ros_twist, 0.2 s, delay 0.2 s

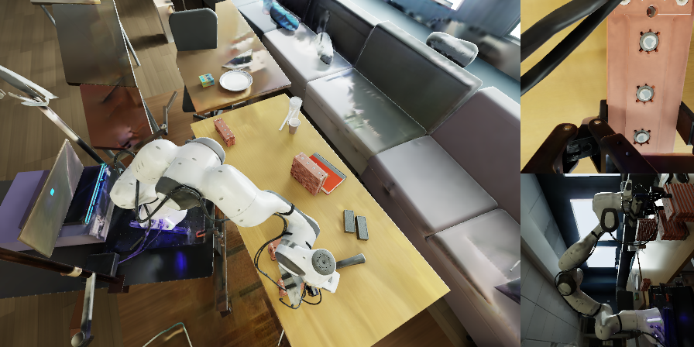R 573 -359 156, 0 1 -100, -21 98 1, 61. Camera 379 -481 1173, 6 53 -84, 100 -10 1

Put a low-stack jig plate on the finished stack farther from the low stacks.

twist: {linear: {x: 0.003, y: 0.000, z: -0.021}, angular: {x: 0.00, y: 0.00, z: 0.00}}
gripper: {position: 0.021}
